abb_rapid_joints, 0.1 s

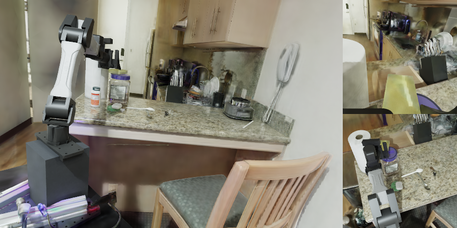R joints 43 120 93 16 23 -3, 495 367 202, 93 33 -18, 35 -93 13, 74. Camera -302 -637 351, 79 54 -29, 60 -79 15
MoveAbsJ [43.0,119.5,92.6,16.0,23.2,-3.3], vmax, fine, tool0;
g_MoveTo 74.0;

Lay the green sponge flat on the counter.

MoveAbsJ [41.8,119.2,89.9,17.0,21.0,2.1], vmax, fine, tool0;
